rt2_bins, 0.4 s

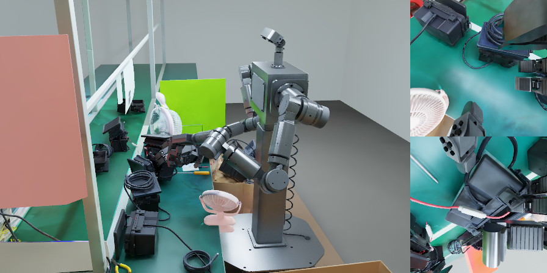R 511 -43 111, 52 -22 -83, -84 -30 -45, 71, tips -57 -51 145, -84 -142 146, -51 -144 140, -6 -90 64. L 439 202 206, -7 25 -97, 85 -50 -19, 76, tips -58 70 137, -72 152 129, -53 184 130, -11 105 33. Camera 529 1772 906, -10 -93 -34, -99 11 0

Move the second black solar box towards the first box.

0 110 166 124 152 132 95 210 128 128 128 129 129 128 128 127 128 128 128 128 128 128 128 128 128 128 102 128 128 128 128 128 128 128 128 128 128 128 128
